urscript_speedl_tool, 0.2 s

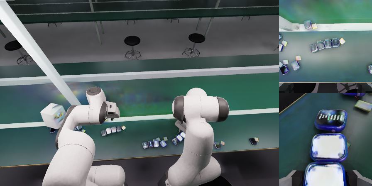R 346 1090 447, -27 93 -26, -68 1 74, 50. L -226 793 429, -2 100 0, 100 2 5, 78. Camera 1107, -1 78 63, 100 1 0

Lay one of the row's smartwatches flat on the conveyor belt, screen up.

speedl(in_tool([0.002, -0.002, 0.000, 0.00, 0.00, 0.00]), a=5) # right
rq_move(109) # right
speedl(in_tool([0.000, 0.000, 0.000, 0.00, 0.00, 0.00]), a=5) # left
rq_move(0) # left
